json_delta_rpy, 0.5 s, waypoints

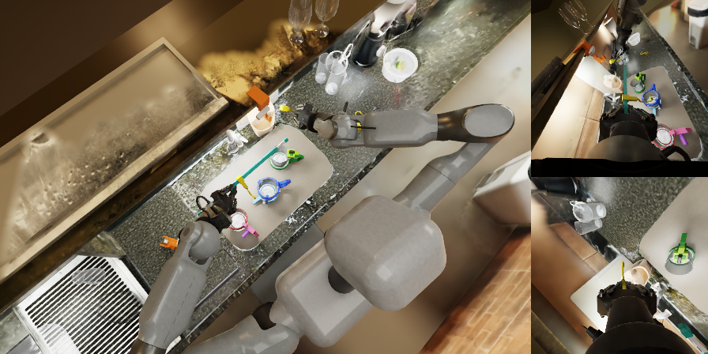R 528 -296 250, 76 -4 -64, -46 67 -59, 12. L 408 53 288, 43 -62 -65, -87 -7 -50, 12. Camera 132 133 1272, 23 -18 -96, -62 -79 0

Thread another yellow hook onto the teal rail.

{"right": {"position": {"x": -18.6, "y": -21.3, "z": 68.1}, "rotation": {"roll": 0.6, "pitch": -7.7, "yaw": -13.5}, "grip": 0.00}, "left": {"position": {"x": 0.2, "y": 0.2, "z": 0.1}, "rotation": {"roll": -0.1, "pitch": 0.1, "yaw": 0.0}, "grip": 0.00}}
